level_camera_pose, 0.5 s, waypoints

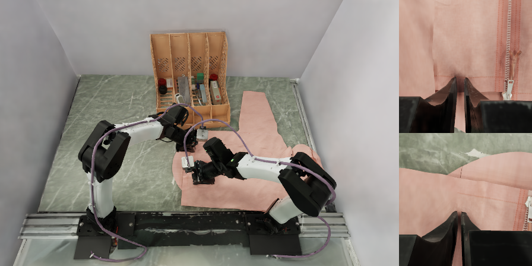R 12 912 327, -75 66 -10, -12 2 99, 5. L 5 911 470, 72 69 -5, -6 -1 -100, 7. Camera 947, 3 86 52, 100 -3 0
R503728332425566490488502599005 L501728367572569495494499400007

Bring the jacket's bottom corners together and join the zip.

R503728332425565490488501599000 L500728367572569496494500400000
